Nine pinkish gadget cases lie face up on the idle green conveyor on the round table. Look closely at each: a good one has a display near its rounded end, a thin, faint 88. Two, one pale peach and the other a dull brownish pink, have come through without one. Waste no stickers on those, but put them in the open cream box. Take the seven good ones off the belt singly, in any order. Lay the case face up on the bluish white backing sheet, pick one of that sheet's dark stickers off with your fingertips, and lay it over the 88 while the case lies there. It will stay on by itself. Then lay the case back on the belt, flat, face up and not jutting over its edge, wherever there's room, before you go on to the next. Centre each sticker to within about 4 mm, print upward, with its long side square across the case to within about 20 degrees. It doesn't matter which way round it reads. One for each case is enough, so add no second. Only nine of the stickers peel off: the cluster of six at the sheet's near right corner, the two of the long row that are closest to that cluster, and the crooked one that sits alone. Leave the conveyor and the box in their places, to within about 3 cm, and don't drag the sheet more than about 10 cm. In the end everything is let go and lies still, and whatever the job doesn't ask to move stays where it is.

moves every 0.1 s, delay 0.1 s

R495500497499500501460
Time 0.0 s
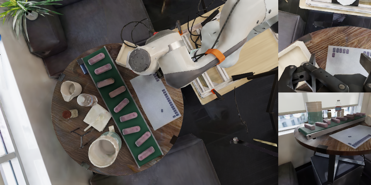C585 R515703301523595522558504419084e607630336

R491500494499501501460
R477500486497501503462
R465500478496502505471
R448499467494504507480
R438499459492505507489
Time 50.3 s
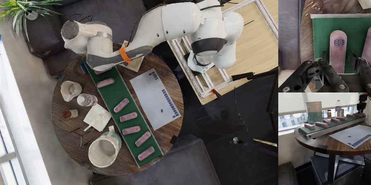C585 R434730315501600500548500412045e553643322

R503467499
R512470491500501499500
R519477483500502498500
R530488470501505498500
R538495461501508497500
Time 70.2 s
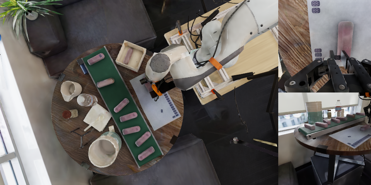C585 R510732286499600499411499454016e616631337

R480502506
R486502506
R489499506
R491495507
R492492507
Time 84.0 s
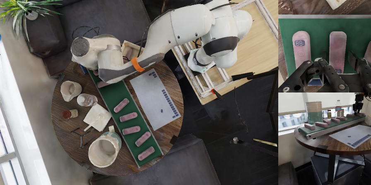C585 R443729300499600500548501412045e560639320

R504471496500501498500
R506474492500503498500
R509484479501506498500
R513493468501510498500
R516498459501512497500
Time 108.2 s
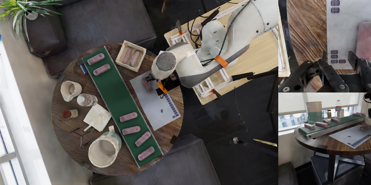C585 R521736291502600501411502454045e623633339

R496517501499497502500
R494510500499497502500
R493505500498497502500
R493503499498497502500
R494503500498498502500
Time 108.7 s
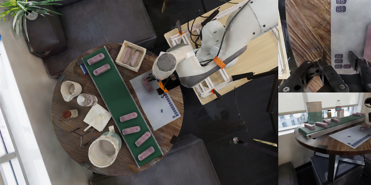C585 R521741292502600501411502454045e622633339

R495503500
R497503500
R499502500
hold
hold
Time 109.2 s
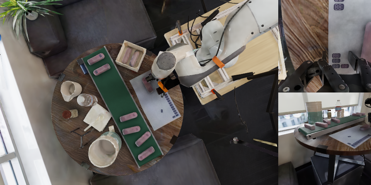C585 R520742292500600500412500452044e622633339

hold
hold
R501500499500500500484
R501500498500500500484
R501502498500500500486
R501504498500500500495
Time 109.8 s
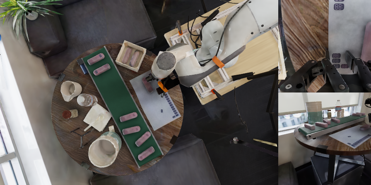C585 R520742292500600500412500452031e622633339

R501505498
R501506498
R501505498
R501503498
R501503498
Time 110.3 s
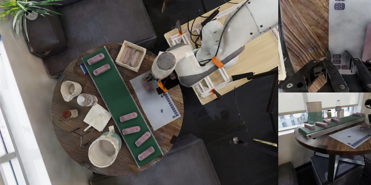C585 R520743292500600500412500452028e622633339

R501503498
R501503498
R501503498
R501502498
R501502498
R501502498501500500472
R501502498501500500472
R501503498501500500474
R501503499501500500483
R501503499501500500484
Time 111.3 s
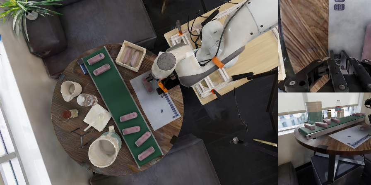C585 R520743291500600499412500452016e622633339

R502503499501500500484
R502503499501500500484
R502503499
R502503499
R502503499
R502503499
R502503499
R502503500
R502498500
R502494500
R502481500
R502468500
R496461498
R491457498
R478465496
R467475494
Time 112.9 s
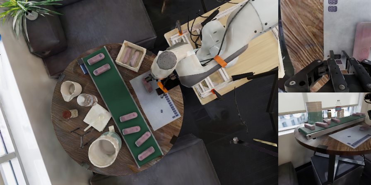C585 R518736290499600499413498452016e623633340

R461485494502501497490
R458492496503501496490
R465498499503501496490
R473501502502500497490
R482503505
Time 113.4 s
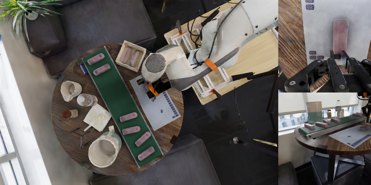C585 R507732286499600498412498452016e613630335

R488504506
R492500507
R493496507
R494494507
R494492507
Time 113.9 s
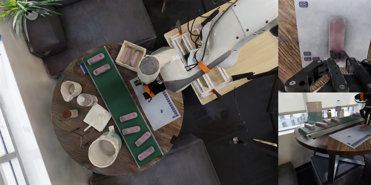C585 R504736285501600499412500452016e607630333

R495492507
R495492507
R495493507
R497494506
R499496505
R502498503
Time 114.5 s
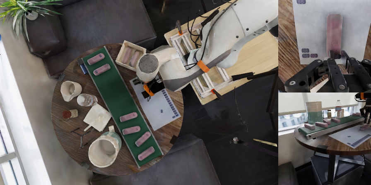C585 R503735286500600498412499452016e607630333

R503499503
R504499502
R503499501
R502499500
hold
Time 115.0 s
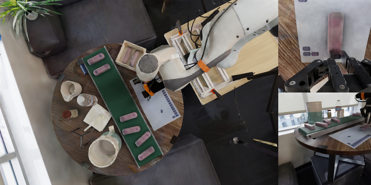C585 R503734287500600499412500452016e607630333

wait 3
R502501497
R503502495
R504504494
R504505494
R504507494
R504508495
R503508496
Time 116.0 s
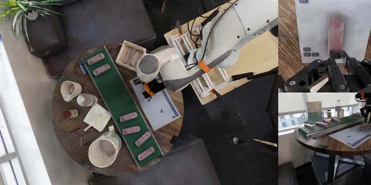C585 R503734287500600500413500451016e608630333

R502507496
R502506496
R501506496
R501506496
R501505496
R499504496
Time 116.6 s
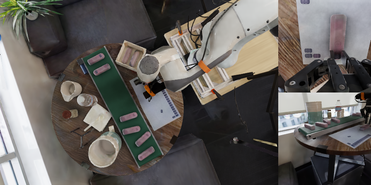C585 R504735287501600500413501451016e608630333

R498503496
R498502497
R498501498
hold
hold
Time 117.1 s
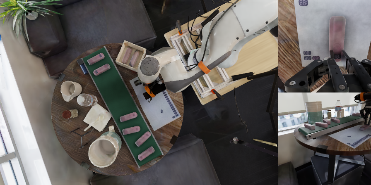C585 R504736286500600500412500452016e607630333

hold
hold
R500499500500500500528
R500499500500500500528
R500499500500500500528
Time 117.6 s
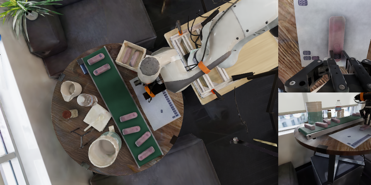C585 R504736286500600500412500452020e607629333

R500499500500500500520
R500499500500500500511
hold
hold
hold
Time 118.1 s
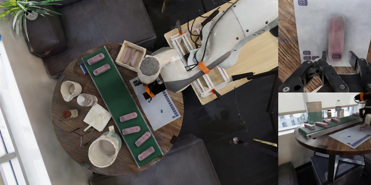C585 R504736285500600500412500452044e607629332

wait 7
R503504494
R507509488
R510514483
R512520480
R509518485
R506514491
R503509496
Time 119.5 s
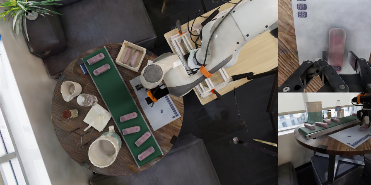C585 R507739280499600501413500452044e607629331

R501506498
R501505498
R501504499
R501503499
R501502500
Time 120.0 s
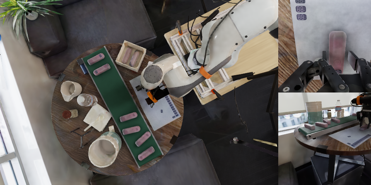C585 R507741280500600500412500452044e606629331

hold
hold
hold
hold
R500499500500500500460
R500499500500500500460
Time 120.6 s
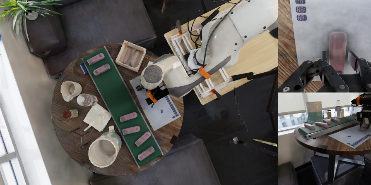C585 R507741280500600500412500452043e606629331

R500499500500500500460
R500499500500500500468
R500499500500500500471
R500499500500500500471
R500499500500500500471
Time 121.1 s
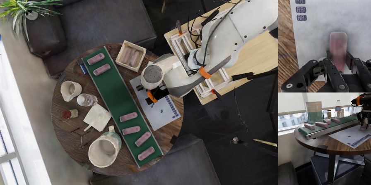C585 R507741280500600500412500452030e606629331

R500499500
R500499500
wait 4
R500494500
R500489500
R500476500
R501464501
R498453498501494499490
R494447495501488498490
R484452487501475498490
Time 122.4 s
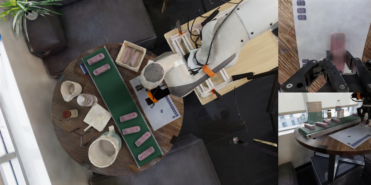C585 R506732278498600499413498450030e608630332

R475460481501465498490
R464476473502454498490
R455490468503446497490
R449501465505442497490
R445506463506440497490
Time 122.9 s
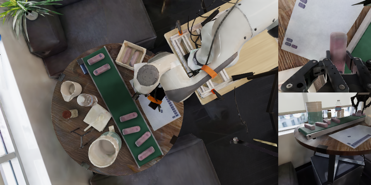C585 R497718269497600496448495415030e601629331

R443507463506439498490
R442505464506438498490
R447504469506444499490
R452503473505450499490
R463507482505463499490
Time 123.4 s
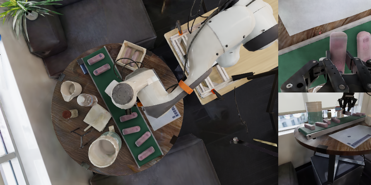C585 R479719254499600496520496402030e582631320

R472511489505473499490
R482521496505483499490
R489530501505490499490
R492530504504494500490
R492527504504496501490
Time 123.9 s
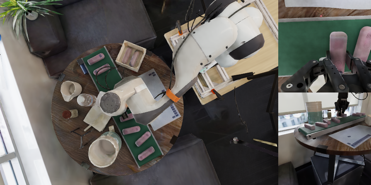C585 R472723249501600497545497411030e572635314

R493520504503497502490
R494514505503498502490
R495509506503498502490
R495506506503498502490
R495506506503498502490
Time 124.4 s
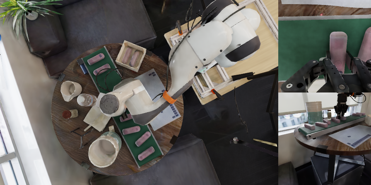C585 R472729249502600498546497411030e570636313

R495506506503498502490
R495506506503498502490
R495505504502498502490
R497504503
R498502501
hold
